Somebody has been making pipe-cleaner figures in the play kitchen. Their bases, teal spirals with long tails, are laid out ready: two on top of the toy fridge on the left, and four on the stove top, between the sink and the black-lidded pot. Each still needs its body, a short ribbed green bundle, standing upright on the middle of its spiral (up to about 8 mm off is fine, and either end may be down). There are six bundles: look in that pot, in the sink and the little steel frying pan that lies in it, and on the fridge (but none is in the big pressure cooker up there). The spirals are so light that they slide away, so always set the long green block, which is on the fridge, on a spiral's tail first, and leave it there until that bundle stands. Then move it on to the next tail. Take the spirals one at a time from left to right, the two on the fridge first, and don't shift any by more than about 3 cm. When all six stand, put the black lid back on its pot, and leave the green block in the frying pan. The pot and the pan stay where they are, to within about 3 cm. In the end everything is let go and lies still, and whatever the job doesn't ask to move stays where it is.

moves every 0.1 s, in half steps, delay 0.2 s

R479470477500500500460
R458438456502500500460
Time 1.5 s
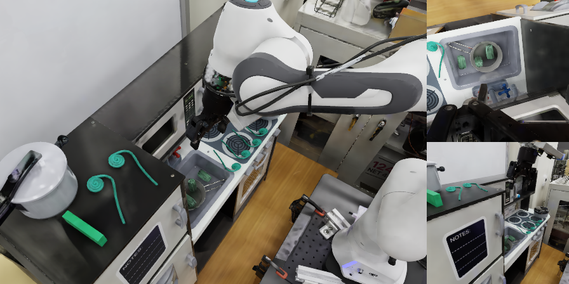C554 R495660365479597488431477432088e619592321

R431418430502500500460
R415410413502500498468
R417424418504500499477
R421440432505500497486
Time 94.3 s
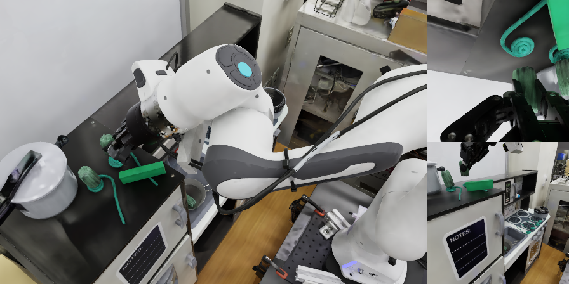C554 R447634345431571515479500402019e608592319

R500518500
R498520500
R498520500
R498518498
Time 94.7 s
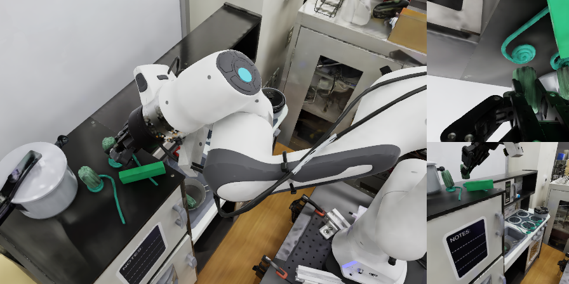C554 R447636345431571515479500402019e608592319

R496514497
R496512497
R496508497
R496506499
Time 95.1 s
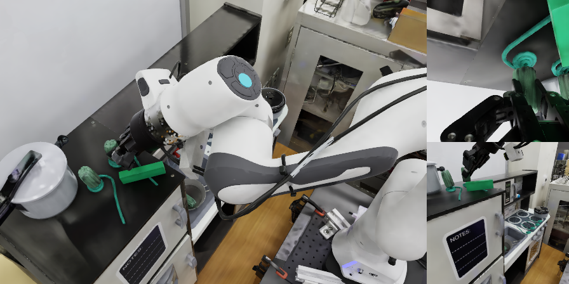C554 R447638345431571515479500402019e608592320

R496504499
R496502499
R494502497
R494502497
R496502499
R496502499
R496502499
R496502499
R496502499
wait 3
R498500498500500500515
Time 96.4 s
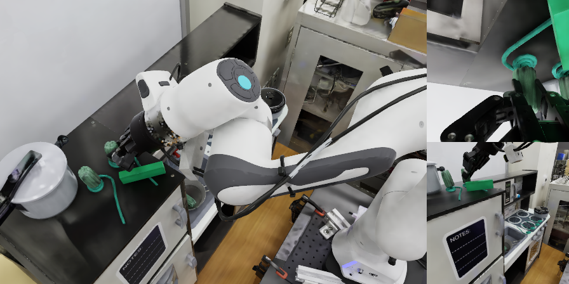C554 R447639345431571515479500402019e608592320

R498500498500500500515
R498500500500500500515
R498498500500500500507
hold
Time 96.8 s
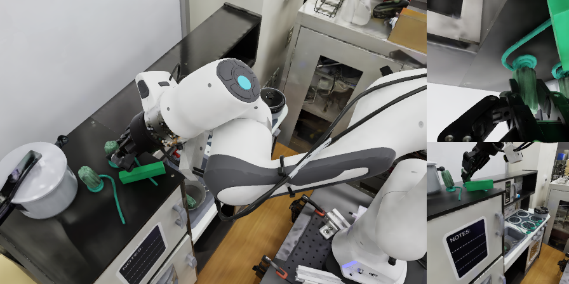C554 R447640345431571515479500402034e608592320

R500496500
R500496500
R500496500
R500496500
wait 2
R502500502500502500516
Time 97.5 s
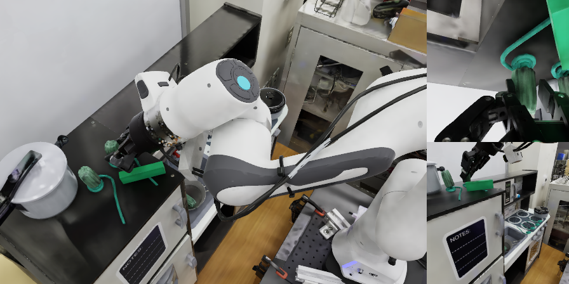C554 R447639345431571515479500402033e608592320

R502500502500502500516
R502500502500502500513
hold
hold
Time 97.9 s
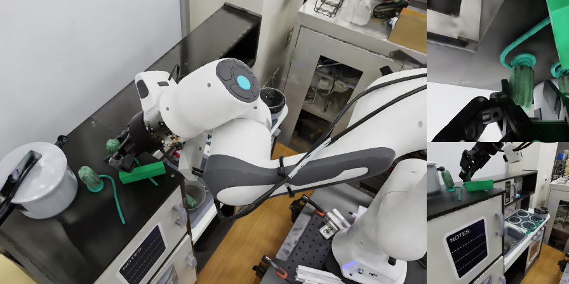C554 R447639345431571515479500402049e608592320

hold
hold
hold
hold
